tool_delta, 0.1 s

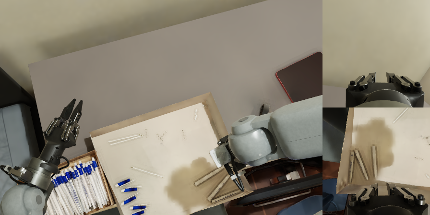R 181 1125 160, -2 100 0, -48 -1 88, 23. L -224 1024 292, 37 4 93, 81 -50 -30, 27. Camera 1248, 0 96 26, 100 0 0

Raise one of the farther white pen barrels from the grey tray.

R501492507501500498499 L500500500500500500499
